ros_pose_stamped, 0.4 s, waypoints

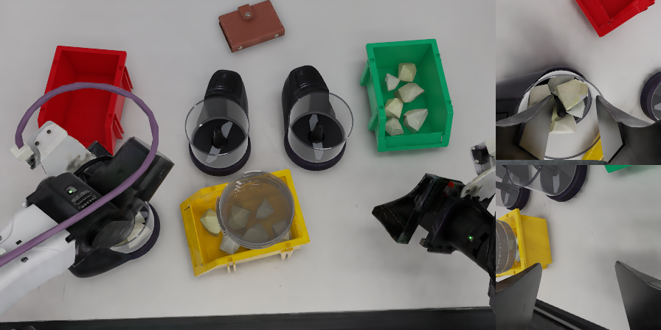R 218 -212 105, 70 44 -56, 6 -82 -56, 85. L 246 218 106, 53 38 -76, 71 -69 16, 49. Camera -1 13 868, 36 0 -93, -1 -100 0
right_pose: {position: {x: 0.2177, y: -0.2123, z: 0.1051}, orientation: {x: -0.880, y: 0.086, z: -0.370, w: 0.284}}
right_gripper: {position: 0.0850}
left_pose: {position: {x: 0.2459, y: 0.2175, z: 0.1061}, orientation: {x: -0.852, y: -0.391, z: -0.342, w: 0.063}}
left_gripper: {position: 0.0489}

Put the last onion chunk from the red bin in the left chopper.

right_pose: {position: {x: 0.2178, y: -0.2122, z: 0.1053}, orientation: {x: -0.880, y: 0.086, z: -0.371, w: 0.285}}
left_pose: {position: {x: 0.2439, y: 0.2155, z: 0.1121}, orientation: {x: -0.851, y: -0.392, z: -0.345, w: 0.048}}
left_gripper: {position: 0.0485}
